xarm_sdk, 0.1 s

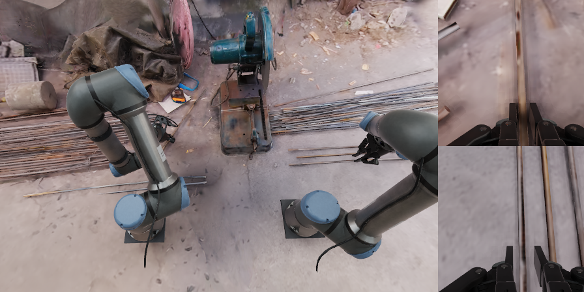R 274 -642 125, 0 40 -92, 100 0 0, 23. L 476 277 14, 43 -25 -87, -50 -87 0, 16. Camera -196 35 1200, 46 -2 -89, -3 -100 1
right.set_servo_cartesian([273.5, -642.4, 125.5, -179.8, -23.4, 89.7])
right.set_gripper_position(226)
left.set_servo_cartesian([476.0, 277.0, 14.4, 179.7, -30.0, -29.7])
left.set_gripper_position(152)

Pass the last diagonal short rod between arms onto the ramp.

right.set_servo_cartesian([273.2, -642.2, 125.3, -179.8, -23.4, 89.8])
right.set_gripper_position(231)
left.set_servo_cartesian([473.6, 272.6, 14.5, 179.7, -30.1, -29.7])
left.set_gripper_position(149)
